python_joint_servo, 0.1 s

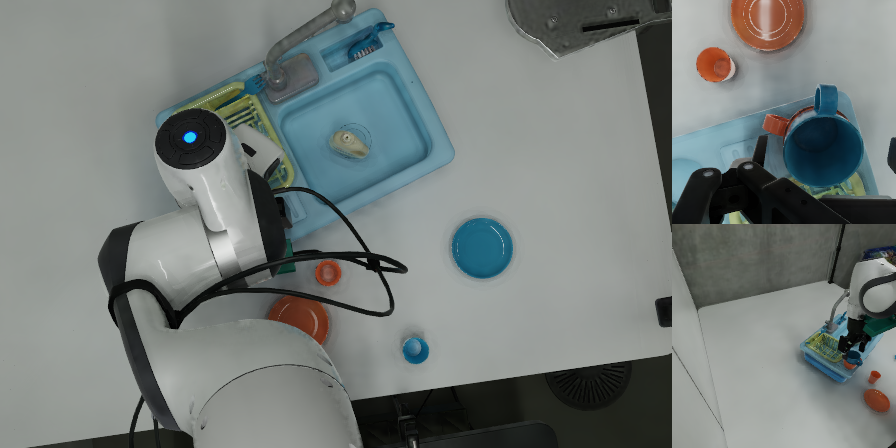R joints -4 29 12 -116 -4 132 12, 534 87 169, -22 3 -97, 1 100 3, 87. Camera 459 -38 1154, 7 -1 -100, -17 -99 0
arm.servo_j([-0.067, 0.513, 0.209, -2.026, -0.074, 2.300, 0.214])
arm.gripper.move(0.087)

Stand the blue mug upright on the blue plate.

arm.servo_j([-0.057, 0.517, 0.196, -2.041, -0.094, 2.339, 0.227])
arm.gripper.move(0.088)
